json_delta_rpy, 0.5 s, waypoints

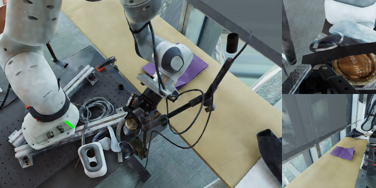R 206 -205 190, -88 -15 -45, -17 99 1, 59. Camera 15 -503 990, 32 41 -86, 79 -62 0

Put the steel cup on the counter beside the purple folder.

{"arm": {"position": {"x": 74.1, "y": -8.2, "z": 25.5}, "rotation": {"roll": -0.2, "pitch": 1.5, "yaw": 2.7}, "grip": 0.21}}
